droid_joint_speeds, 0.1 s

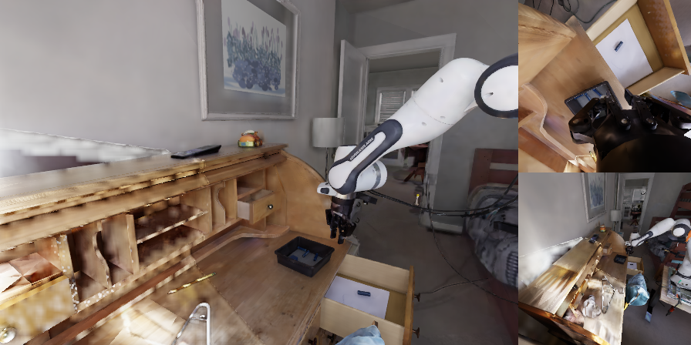R joints 9 27 -18 -111 13 142 -87, 638 -85 108, 9 -1 -100, -95 30 -9, 39. Camera 167 679 543, 75 -63 -21, -64 -76 -1

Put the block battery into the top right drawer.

[0.00, 0.17, 0.14, 0.27, -0.05, -0.03, -0.16, 0.56]
